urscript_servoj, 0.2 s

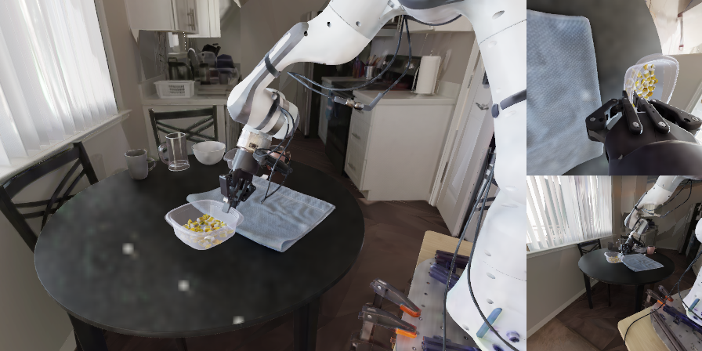R joints -19 28 17 -116 39 139 -26, 603 56 103, 7 52 -85, 13 84 53, 16. Camera 139 568 509, 51 -75 -41, -83 -56 0
servoj([-0.3393, 0.4906, 0.2896, -2.0327, 0.6875, 2.4198, -0.4548])
rq_move(207)

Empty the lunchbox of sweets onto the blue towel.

servoj([-0.3389, 0.4728, 0.2590, -1.9948, 0.5829, 2.3642, -0.4184])
rq_move(255)
